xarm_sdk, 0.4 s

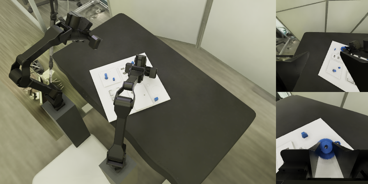R 507 46 41, 63 38 -68, 51 -86 -1, 28. L 352 255 293, 78 1 -62, 0 -100 -1, 86. Camera -127 -505 1178, 37 35 -86, 68 -73 0
right.set_servo_cartesian([506.6, 46.4, 41.3, -179.0, -46.9, 29.6])
right.set_gripper_position(280)
left.set_servo_cartesian([352.2, 255.4, 293.4, -179.3, -51.4, -0.3])
left.set_gripper_position(849)

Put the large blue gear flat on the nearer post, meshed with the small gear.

right.set_servo_cartesian([506.6, 45.5, 31.7, -179.1, -46.9, 29.5])
right.set_gripper_position(1)
